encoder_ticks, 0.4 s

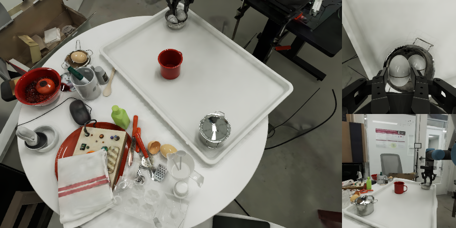R joints -242 -63 136 -163 -90 -132, 312 -294 72, 0 0 -100, 94 -34 -1, 40. Camera 894 308 739, -30 -35 -89, -75 67 -1
-700,1332,3594,196,1023,551,40

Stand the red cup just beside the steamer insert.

-614,1245,3556,320,1023,637,47
